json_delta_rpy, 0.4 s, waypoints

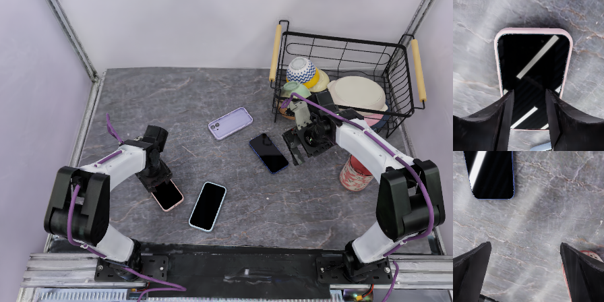R 319 -197 104, 33 21 -92, 53 -85 -1, 84. L 254 259 27, 22 18 -96, 63 -77 0, 37. Camera -168 12 973, 50 3 -87, 1 -100 -3

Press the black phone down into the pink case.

{"right": {"position": {"x": 0.1, "y": 0.0, "z": 0.2}, "rotation": {"roll": 0.0, "pitch": -0.1, "yaw": -0.1}, "grip": 1.00}, "left": {"position": {"x": -2.5, "y": -2.7, "z": 3.2}, "rotation": {"roll": 0.1, "pitch": 0.1, "yaw": -0.4}, "grip": 0.43}}
